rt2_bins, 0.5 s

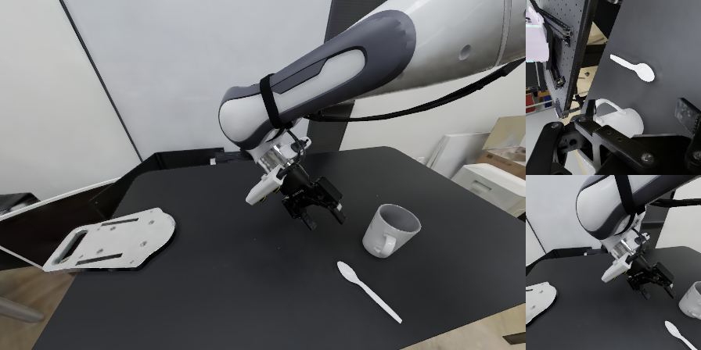R 457 243 114, -68 -46 -57, 48 30 -82, 88. Camera 270 452 441, 76 -21 -61, -25 -97 1

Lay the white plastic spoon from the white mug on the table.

0 128 128 128 128 128 128 0
